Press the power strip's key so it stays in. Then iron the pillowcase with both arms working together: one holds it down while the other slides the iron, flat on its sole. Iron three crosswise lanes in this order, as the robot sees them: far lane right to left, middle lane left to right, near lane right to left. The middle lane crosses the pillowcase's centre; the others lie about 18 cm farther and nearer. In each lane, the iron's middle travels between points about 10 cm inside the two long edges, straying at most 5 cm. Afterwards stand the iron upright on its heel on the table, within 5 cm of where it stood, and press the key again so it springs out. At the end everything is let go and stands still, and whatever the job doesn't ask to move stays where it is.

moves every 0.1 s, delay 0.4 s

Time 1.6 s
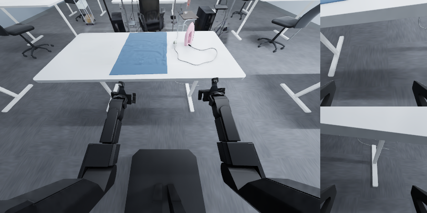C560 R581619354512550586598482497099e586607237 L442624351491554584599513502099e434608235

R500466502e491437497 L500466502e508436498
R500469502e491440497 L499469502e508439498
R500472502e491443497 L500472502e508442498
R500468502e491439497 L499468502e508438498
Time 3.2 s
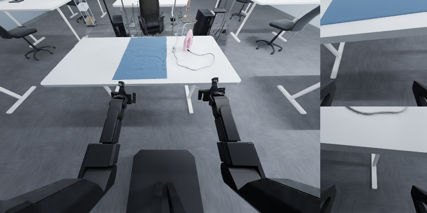C560 R578621348513550585598482495099e582609231 L440627347493554584599513500099e430610231

R500472502e491443497 L499472502e508442498
R500469502e491440497 L500469502e508439498
R500472501e491442497 L499472501e508442498
R500475501e491446497 L499475502e508445498
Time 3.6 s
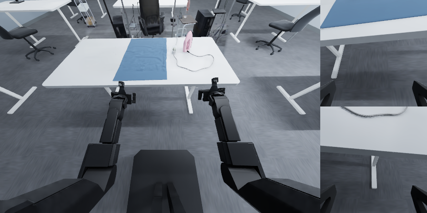C559 R579617352513551585598482496099e584604235 L440622350492555583599513501099e432605234

R500478501e491449497 L499479501e508448498
R500482500e492451497 L500482500e508451498
R500483500e492454497 L500484500e507454498
R499483500e492457498 L500484500e507457499
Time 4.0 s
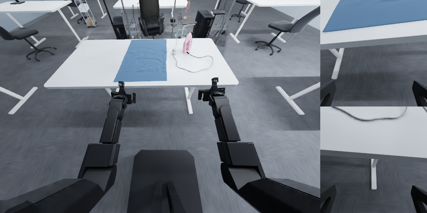C560 R581616351512549586598482496099e586604234 L443621349493554584599513500099e433605233

R499483500e492460498 L501484500e507460499
R499484500e493463498 L501484500e507463498
R500484500e494466498 L501483500e507466499
R501484499e495468498 L500483500e505468499
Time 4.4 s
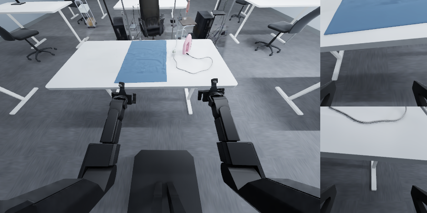C560 R580620348513549586598482496099e584605230 L441625346493554584599513500099e432606229

R500484499e496471498 L500483500e504471499
R499484499e497474498 L500484500e503473499
R500485499e498476498 L500484499e502476499
R500485499e499479499 L500483499e501479499
